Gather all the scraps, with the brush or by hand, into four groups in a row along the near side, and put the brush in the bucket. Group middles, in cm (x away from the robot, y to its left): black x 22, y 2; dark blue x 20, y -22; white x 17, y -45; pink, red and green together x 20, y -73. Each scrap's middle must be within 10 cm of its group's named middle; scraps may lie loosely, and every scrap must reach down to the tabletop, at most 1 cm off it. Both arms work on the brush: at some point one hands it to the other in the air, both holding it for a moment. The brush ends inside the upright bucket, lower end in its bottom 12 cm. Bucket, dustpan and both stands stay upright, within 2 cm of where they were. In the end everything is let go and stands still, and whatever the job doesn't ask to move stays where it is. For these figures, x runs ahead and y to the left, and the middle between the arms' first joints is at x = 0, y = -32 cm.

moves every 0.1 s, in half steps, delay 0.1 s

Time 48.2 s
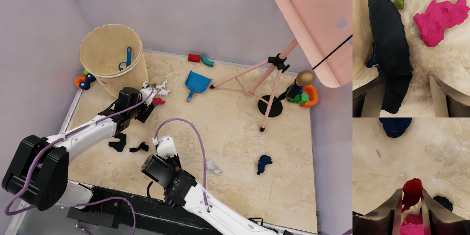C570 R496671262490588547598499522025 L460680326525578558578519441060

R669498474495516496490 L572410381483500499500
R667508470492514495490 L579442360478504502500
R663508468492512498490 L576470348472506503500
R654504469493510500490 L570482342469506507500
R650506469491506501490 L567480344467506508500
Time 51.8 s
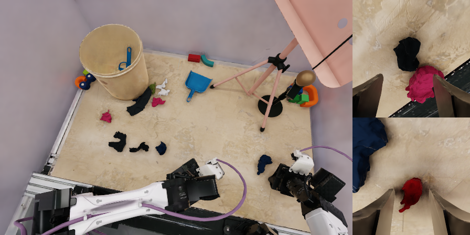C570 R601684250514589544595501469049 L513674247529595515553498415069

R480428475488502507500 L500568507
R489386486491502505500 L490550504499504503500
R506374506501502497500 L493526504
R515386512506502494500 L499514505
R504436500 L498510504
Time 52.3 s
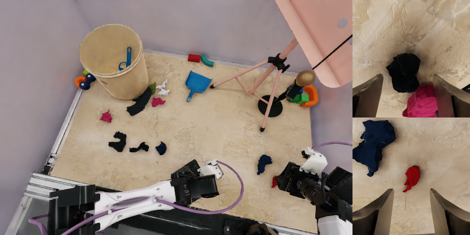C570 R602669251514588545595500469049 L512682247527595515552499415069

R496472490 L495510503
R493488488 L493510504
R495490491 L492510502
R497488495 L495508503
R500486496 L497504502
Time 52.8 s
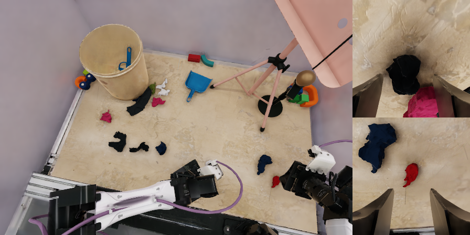C570 R602665251514588545595501469049 L512683247527595515551499414069

R502486499
R503488501
R503492501
hold
hold
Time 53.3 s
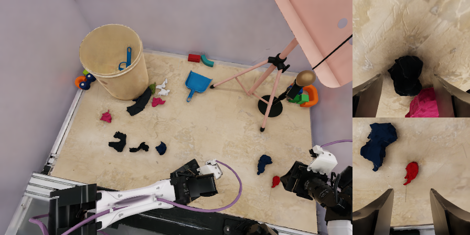C570 R602663251514588545595501469049 L512683247527595515551499414069

hold
hold
R503500501499500498533 L500498500500500500460
R503500501499500498533 L500498500500500500460
R503500501499500498523 L500498500500500500460
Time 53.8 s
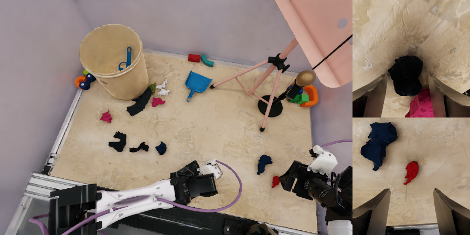C570 R602663251514588545595501469070 L512683247527595515551499414046

L500498500500500500467
L500498500500500500467
L500498500500500500467
hold
R483500518502508499500
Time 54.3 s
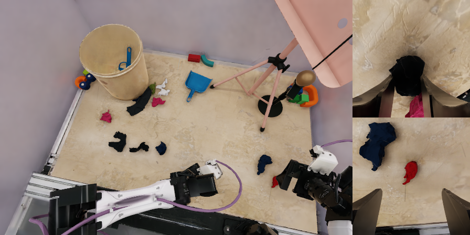C570 R602663250515588544595500468082 L512683247527595515551499414035

R466500537506514499500
R428498570512512497500
R404496592518510496500
R382498605521504496500 L481482500499500505490
R373504606522500498500 L462466500499500510490
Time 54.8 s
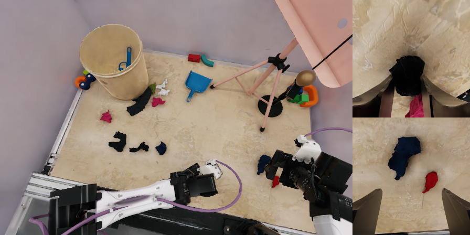C570 R589661261515586548596499472082 L512683247527595515551499414034

R371508607521496499500 L440430509498494508490
R370510610518492498500 L426394517499490503490
R369502615521490499500 L397396530501480495490
R367490624527488498500 L366420538501474495490
R364486623528486499500 L331466538499466503490
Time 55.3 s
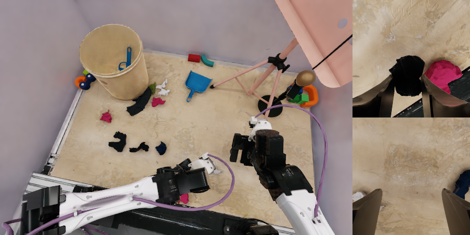C570 R557664281506583556600499490082 L498668252528595517557498418034

R362488620526484500500 L319494538498464508490
R363492617524482502500 L319506533497464507490
R362494612524482502500 L321506530497466507490
R362496608523482503500 L328502530498472504490
R361496606520482502500 L336502530498476504490
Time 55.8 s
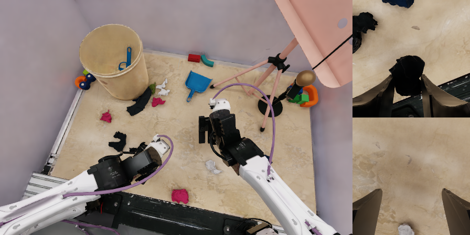C570 R532664299497577563600499506082 L466668261521595523577499436034

R359496607520482502500 L344504532497482502490
R359498607520482502500 L349506534498486501490
R361502602517482501500 L362506531498488501490
R363508598514482501500 L371506527500490500490
R368516595512482500500 L388514531503494501490
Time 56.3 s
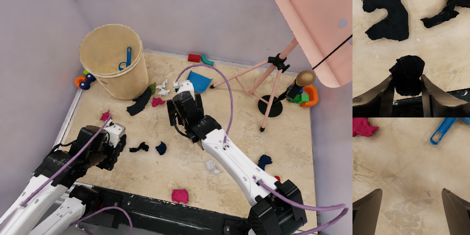C570 R503664320486571569598501519082 L434667271514594530591499459034

R375526586508484498500 L398522541506494499490
R398530567505488497500 L419544540507496500490
R418532550505492497500 L433558543511496498490
R457526522502496496500 L458566531508500498490
R483518506 L473564521505502497490
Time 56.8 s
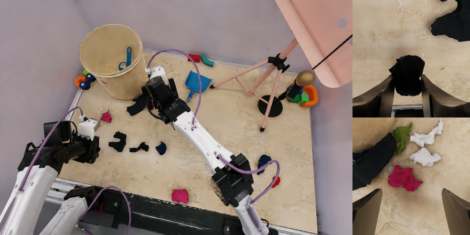C570 R479667337477564573596502528082 L414674276509595530596499474034

R501512497 L488544515503504498490
R502508499 L497534507501504497490
R502506499 L501518506
R502506499 L504510507
R502506499 L504506507
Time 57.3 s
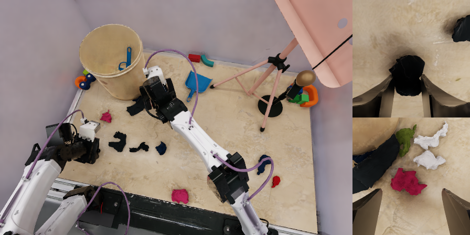C570 R478667338478564573596501528082 L411682276509595528597499474034

R499508498 L506504506
R499508498 L505506504
R498506497 L507506503
R499506498 L507504503
R499506498 L504502502
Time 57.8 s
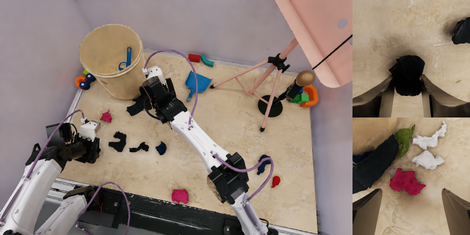C570 R478667338478564574596500528082 L411682276510595529596498474034

R500506500
R500506500
R500506500
R500506500
R500506500
R493528504501502502500 L501500497500500500522
R489548509505504504500 L500498496499500498522
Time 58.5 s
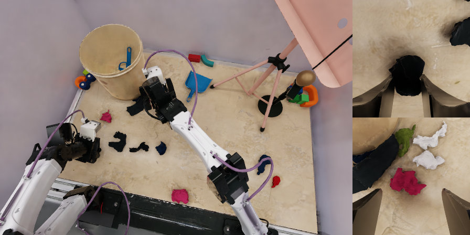C570 R478668338478564574596500528082 L412682277511595530596498473034

R489572509502504503500 L505484481492500498520
R491582508501502502500 L510468466485500495500
R492560510499502503500 L509426469486500497500
R495536510 L506382482492500498500
R495506510503502505500 L497370511505500501500
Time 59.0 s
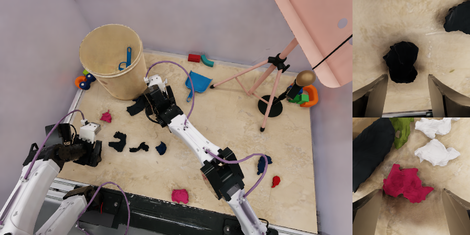C570 R478683337480567572596498528082 L412676274512596525596495473055

R495492510503502505500 L495382522511500503500
R497496507 L499432505
R499496505 L501464495
R497492507 L503482489
R497492507 L503484493
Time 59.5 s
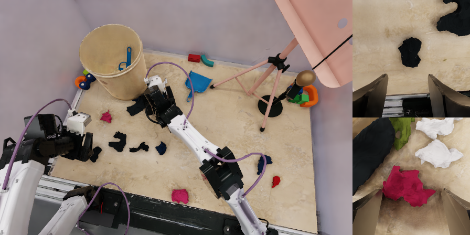C570 R478683338480566572596499528082 L411663277511595529596497473055

R497492507 L501484497
R497492507 L500482500
R497492507 L501484502
R499492505 L499486503
R499492505 L501492502
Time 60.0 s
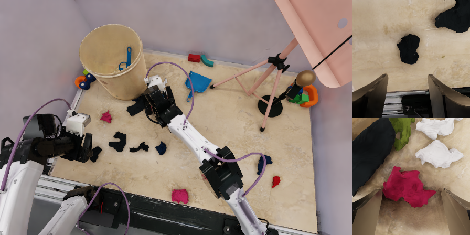C570 R477684338480566572596499527082 L411662277511595529596497473055

R500492504
R499492503
R499494503
R498494501
R500496500
R500496500
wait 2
R499498498500500500460
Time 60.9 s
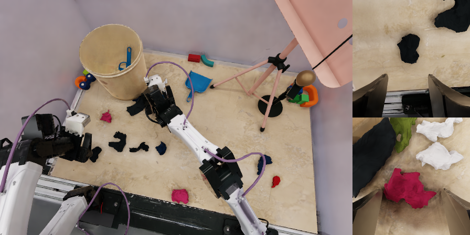C570 R477683338480565573596500527082 L411661277511595529596497473055

R497498499501500502460
R499498498500500500460
R504504495499500498460
R506508491495500496460
R506508491495500496460
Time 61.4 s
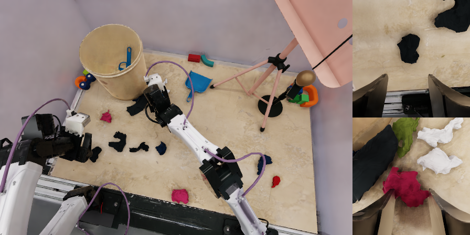C570 R476682339479563574596501527044 L411661277511595529596497473055

R506508491495500496460
R506508491
R506508491
R506508491
R506508491
R507508493
R507508493
R506508494
R505508492
R504506495
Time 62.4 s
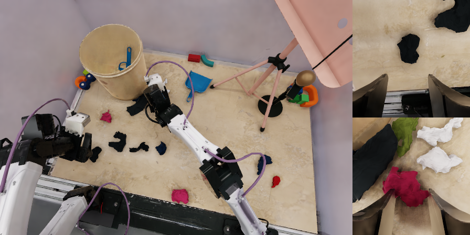C570 R477682339479564574596501526044 L411661277511595529596497473055

R504508495
R505506497
R503506498
R502506499
R502506499
R500504500
R500504500
R500504500
R500504500
R500504500
R500504500
R502504499
R503504501
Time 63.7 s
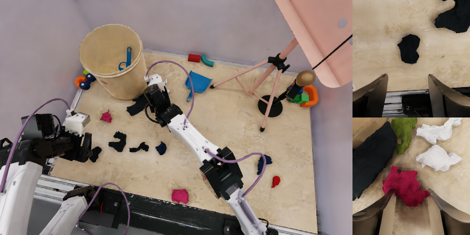C570 R477682339479565573596501526043 L411661277511595530596497473055

R510490494 L512496542518498496460
R518474487498500497490 L523490584537496491460
R539438476499506498490 L540486616555500487460
R556402468503512501490 L555486628566506481484
R586388461511524507490 L558494614565508479492
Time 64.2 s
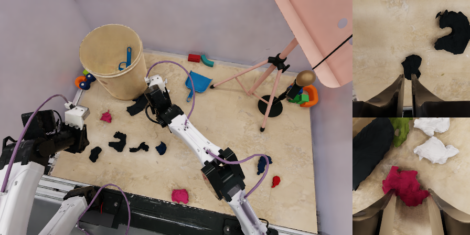C570 R481681333483570569596497527042 L415659290513587548596500473000

R607374465521534515490 L556494599562508479500
R624382464529542520490 L552488588561508481500
R623390472535548526490 L547486581560508482500
R622408470537552526490 L543484574557508482500
R622426465536554525490 L541484571553508484500
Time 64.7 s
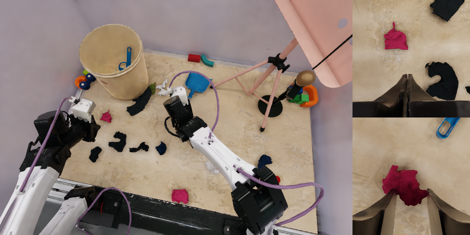C570 R507675316499574567599490512040 L422660302522568570595500470000

R622432465535554523490 L540484565552508485500
R621432468537556522490 L539486560547508485500
R623434467539556521490 L536492555543508486500
R624440462538556519490 L535490554541506487500
R625448459534556517490 L534494547538506489500
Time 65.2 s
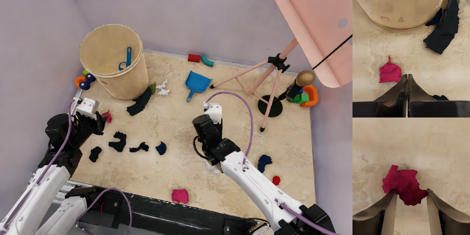C570 R536674298520573565598488483040 L427661313528548583595500468000

R627452458533554515490 L534498540533506489500
R627458455531554512490 L528500534527506491500
R630464448527552509490 L525502529524504493500
R630468448526548508490 L522514517515504493500
R631470450526546508490 L523528507507504496500
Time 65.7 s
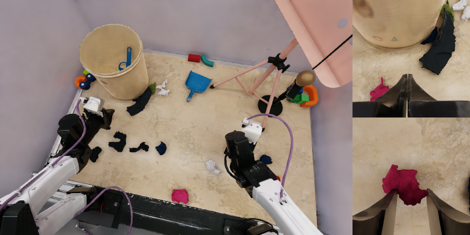C570 R564671282539570559588490454039 L432664320533536587594499466000

R630472448525540506490 L515524498
R627474451522534505490 L510514494
R622476458524526504490 L505502492
R619476465525522503490 L502502492
R615484481532518499490 L503506489
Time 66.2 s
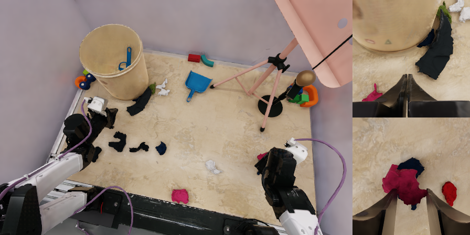C570 R593670264555570546571491430039 L434666321534534587593498464000

R610486500539516495490 L501506490
R590500520541510491490 L501502495
R574508532539506488490
R551514537533500489490
R539514537529498489490
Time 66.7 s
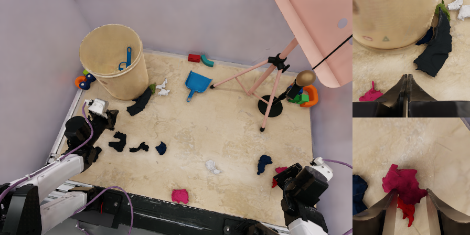C570 R610679252560571538559493419038 L435667320534534588593498464000

R530502538529498489490
R519510524520500495490
R510508517514500496490
R506508513511500498490
R502506511509500499490
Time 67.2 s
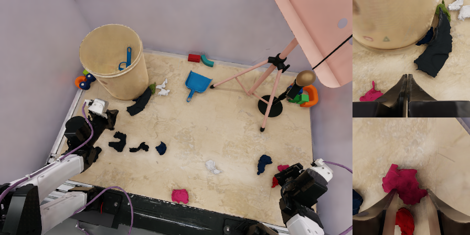C570 R613681254562566543558498419038 L435667320534534588593498464000

R500506507509500499490
R500504507507500500490
R500504507507500500490
R499504505505500501490
R499504505
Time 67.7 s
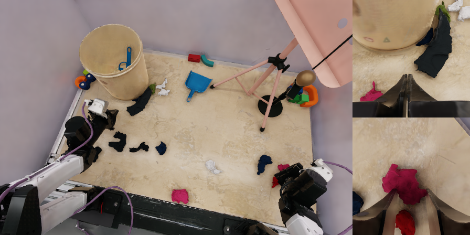C570 R614682255563564544558498419038 L435667320534533588593498464000

R498504504
R498504501
hold
R496502498
R496502498
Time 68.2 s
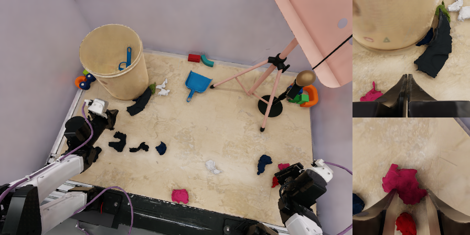C570 R614682256563564545558500419038 L435667320534533588593498464000

hold
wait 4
R498502497498500501537 L503496528504500500500
R497502495497498502537 L507490557512498500500
R488498484491500505535 L512512573513498499500
R488478488493500504500 L515522582521498499500
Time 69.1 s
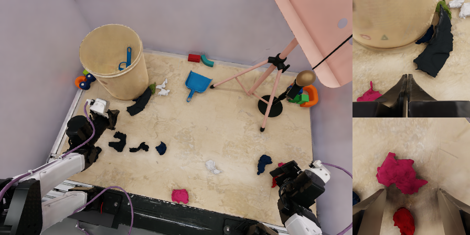C570 R613684253561567542557499418074 L436671323535536587593497464000

R477458486486498508500 L510528562518498498500
R469438488483496510500 L503528543514498501500
R457416510484488517500 L499510533513498499500
R452400529489482521500 L498504527512498500500
R431410563491476527500 L498498524509498499500
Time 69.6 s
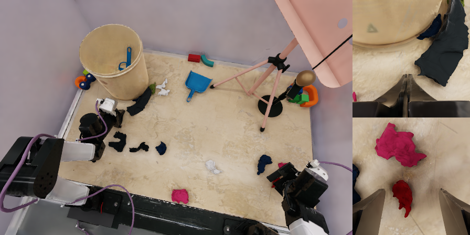C570 R605680249552579534561494421074 L437682326534537586593497464000

R411430588489470532500 L500498519507500500500
R412460589491470524500 L506498522503496501500
R430474581496476516500 L516500526501492502500
R466474559508490505500 L533500531501492502500
R493462554518498498500 L541500536500492500500
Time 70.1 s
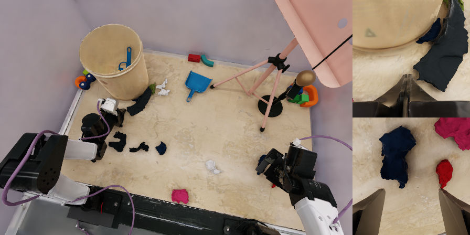C570 R588675257528592527578494437074 L440682328533535587594498465000

R509460553523502495500 L544500537500494500500
R512460554525502494500 L544500537500494500500
R513458555525502494500 L544504534500494500500
R513458555525502494500 L547504535500494500500
R512462551522502494500 L549502534
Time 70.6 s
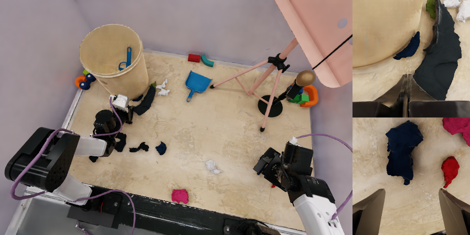C570 R587674258528592527577495437074 L449682331534536587593498464000

R510474539517502494500 L550500535
R506486525511500495500 L548504532500498500500
R504492514508500498500 L546506528498500501500
R504494507 L523498514493498504500
R504496502 L505488504487498506500
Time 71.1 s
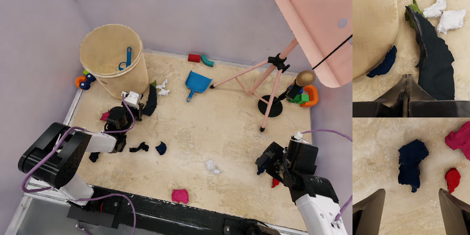C570 R588670264530589535577499436074 L460682334535536586593498463000

L492462484482494509500
L492434467480490510500
L508426444480488513500
R501502497 L525442422477488516500
R501502497 L538482413468494520500
